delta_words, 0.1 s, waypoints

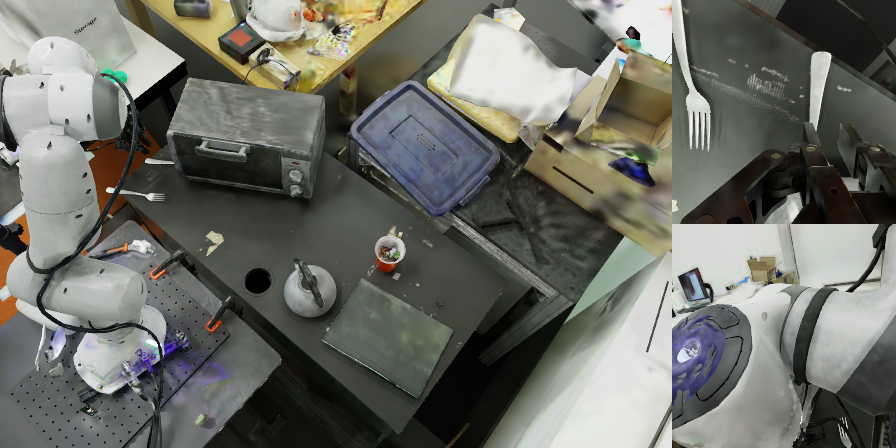R -552 1218 869, 35 93 -6, 15 1 99, 22. Camera 1299, 0 89 45, 100 0 0

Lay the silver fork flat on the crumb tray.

R right 47 down 34 near 5 ccw 1 open 12
